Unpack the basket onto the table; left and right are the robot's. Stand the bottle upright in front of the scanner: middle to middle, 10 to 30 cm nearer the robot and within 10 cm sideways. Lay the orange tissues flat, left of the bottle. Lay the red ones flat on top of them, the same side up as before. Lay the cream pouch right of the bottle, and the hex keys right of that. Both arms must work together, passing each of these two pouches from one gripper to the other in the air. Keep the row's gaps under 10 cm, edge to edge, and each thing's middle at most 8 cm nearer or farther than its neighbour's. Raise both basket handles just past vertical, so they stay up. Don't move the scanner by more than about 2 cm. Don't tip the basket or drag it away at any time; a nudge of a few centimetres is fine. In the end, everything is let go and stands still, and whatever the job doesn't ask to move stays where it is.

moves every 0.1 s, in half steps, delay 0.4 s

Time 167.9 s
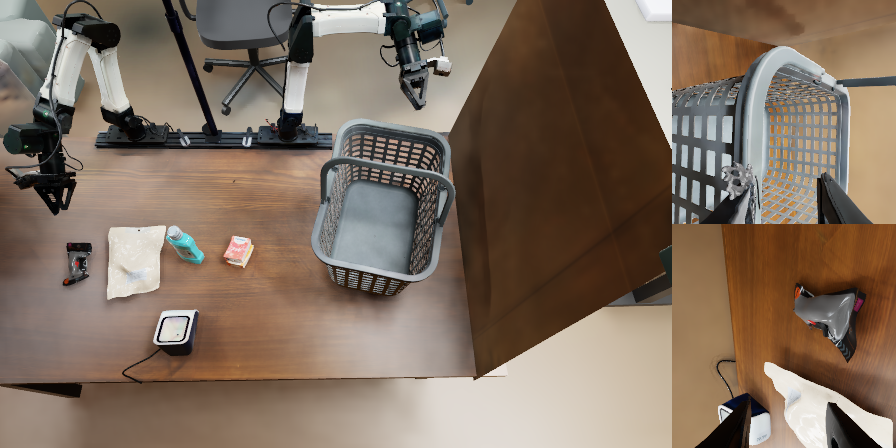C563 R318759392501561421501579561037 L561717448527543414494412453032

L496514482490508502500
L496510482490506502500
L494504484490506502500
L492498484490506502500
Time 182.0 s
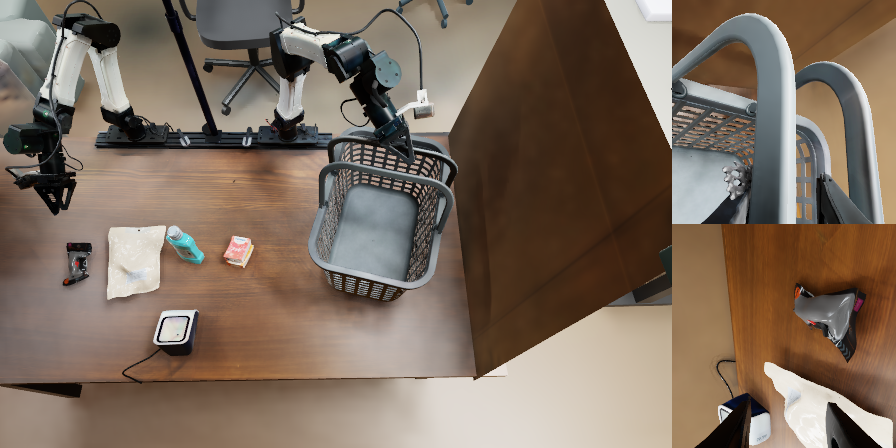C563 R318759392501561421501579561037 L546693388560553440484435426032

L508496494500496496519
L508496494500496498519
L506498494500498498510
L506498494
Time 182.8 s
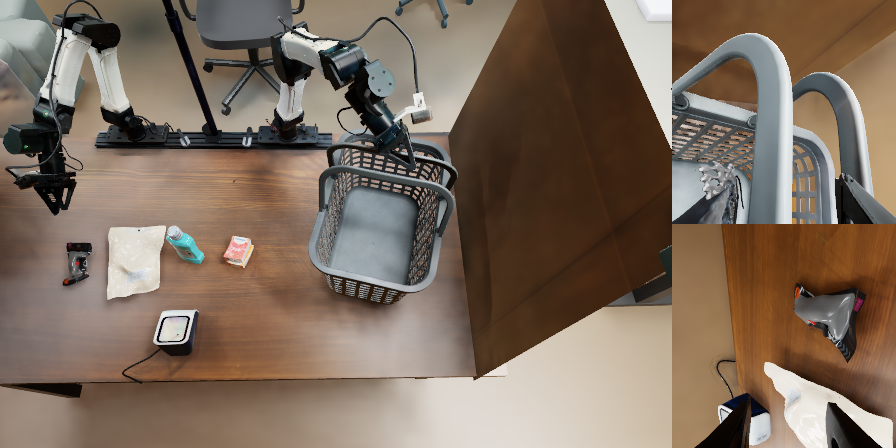C563 R318759392501561421501579561037 L547692385566551445485438423050

L474482524
L460474536
L448462546
L450452552
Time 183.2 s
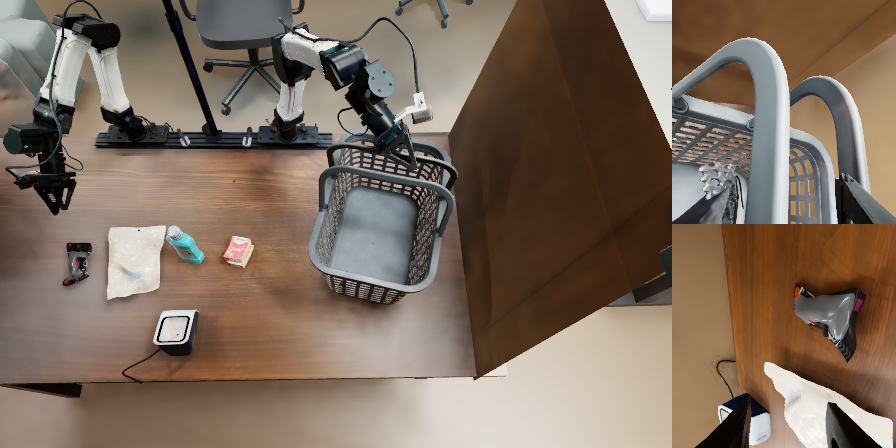C563 R318759392501561421501579561037 L547692385567551446485438423050

L464456548496498498500
L470464544
L474468536
L474464536494498496500
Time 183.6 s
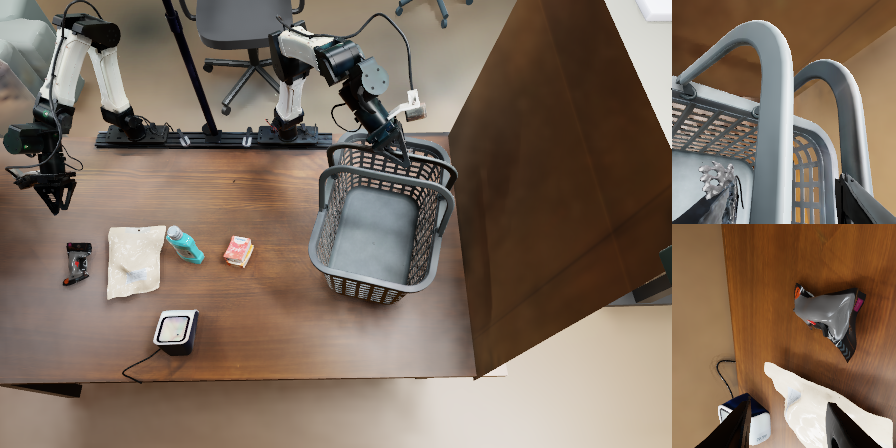C563 R318759392501561421501579561037 L543691387565553446485439422050

L474456538492498494500
L476456540492498494500
L478466536496498496500
L480476532
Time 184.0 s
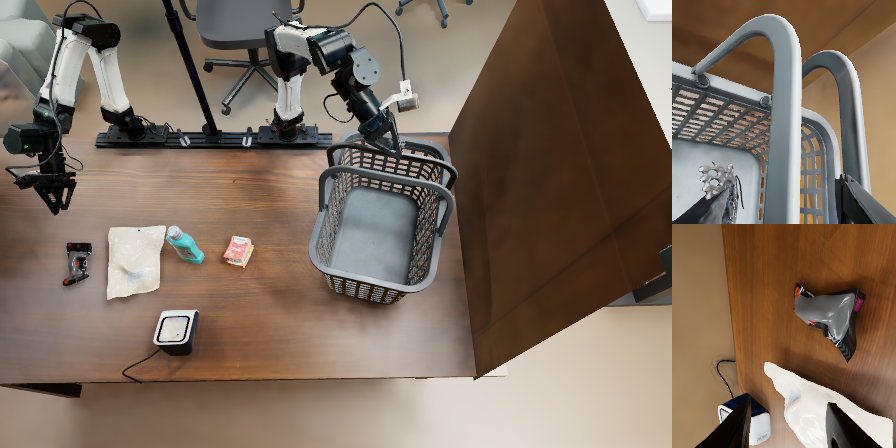C563 R318759392501561421501579561037 L539689391565555447486440421050

L480474530
L480468530494498498500
L484468528494498496500
L486468526492498496500
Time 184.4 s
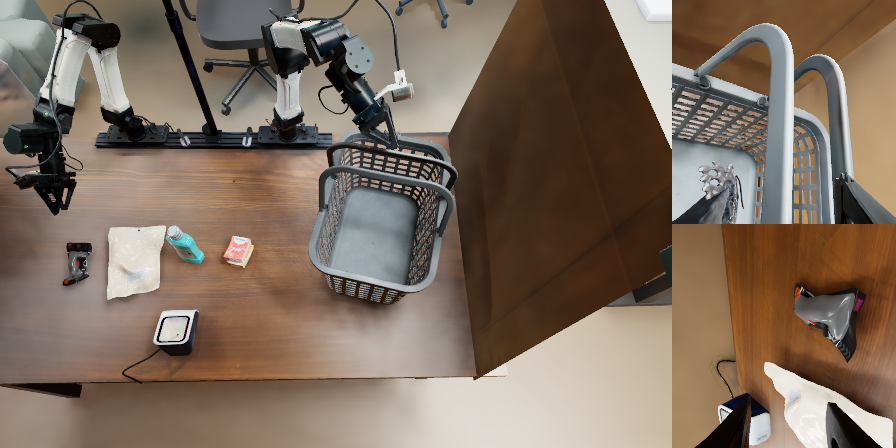C563 R318759392501561421501579561037 L536686393566553446485439422050

L488470526494498496500
L490472524494498496500
L490474524494498496500
L490474524494498496500
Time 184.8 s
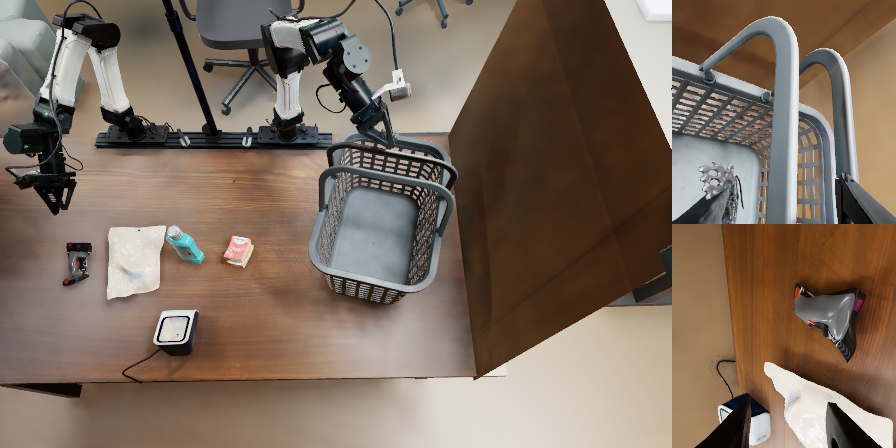C563 R318759392501561421501579561037 L535686394565554447485440421050

L492478520
L496490512
L502504502
L504510498
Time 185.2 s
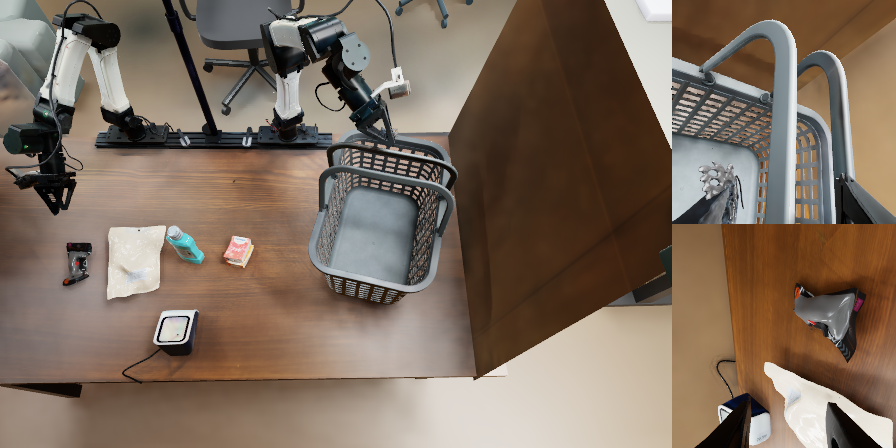C563 R318759392501561421501579561037 L535685395566553447485439422050

L504510498
L502510498
L502510498
L502510498
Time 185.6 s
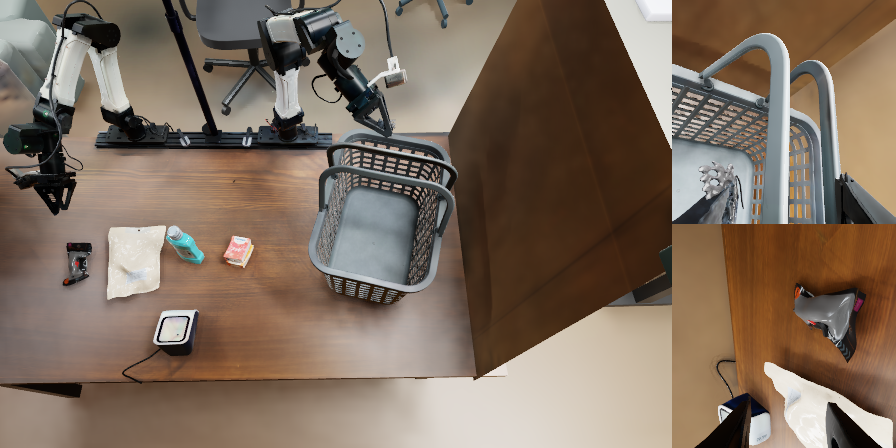C563 R318759392501561421501579561037 L533681397567550445484437424050

L502508498
L502506498
hold
hold
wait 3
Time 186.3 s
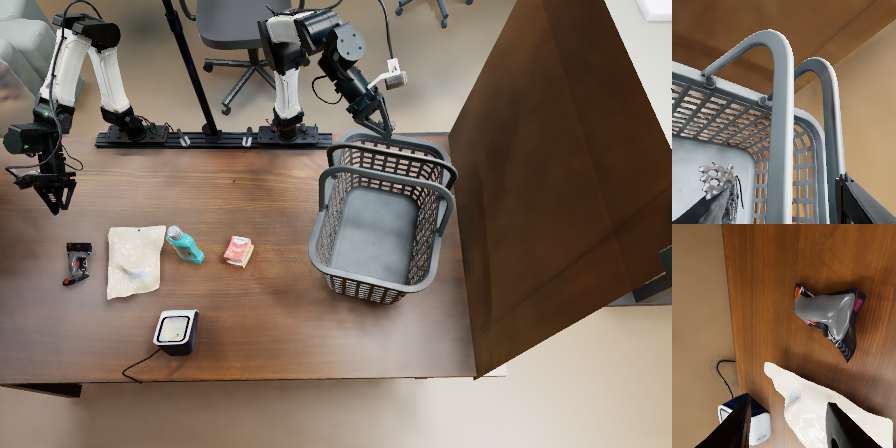C563 R318759392501561421501579561037 L533682397567551446485438423050

hold
hold
hold
hold
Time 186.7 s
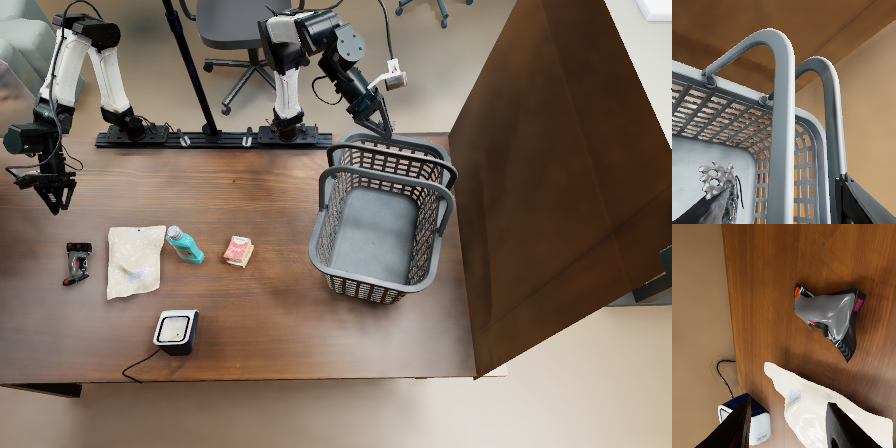C563 R318759392501561421501579561037 L534682397567551446485438423050

hold
hold
hold
hold
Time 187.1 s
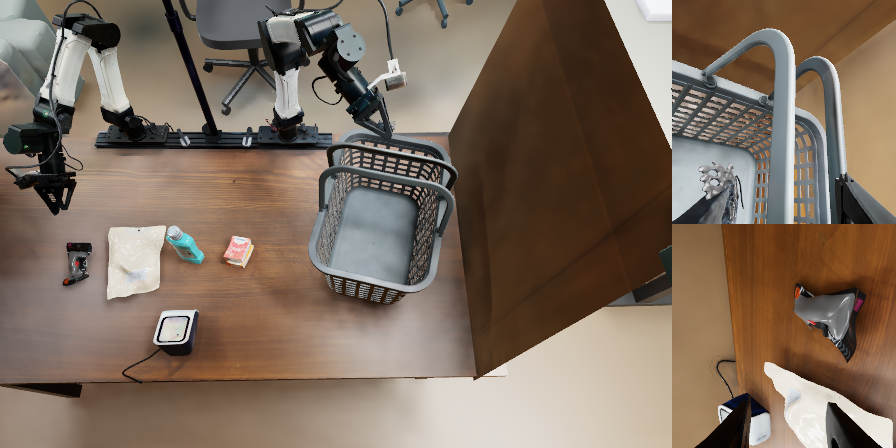C563 R318759392501561421501579561037 L534682397567551446485438423050

hold
